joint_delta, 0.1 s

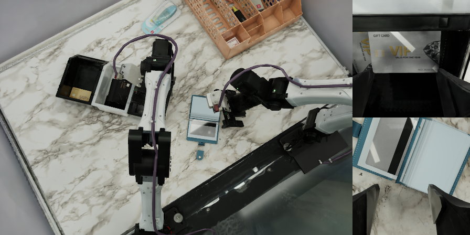R joints 37 77 31 -5 -24 -27, 204 -80 38, 21 68 -71, 95 -32 -3, 69. L joints -35 128 108 -66 -17 -79, 375 64 49, 22 21 -95, 70 -72 0, 84. Camera 49 195 1062, 22 -14 -97, -53 -85 0

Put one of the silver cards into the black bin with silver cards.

R497498508518497499501 L503518502501497498494
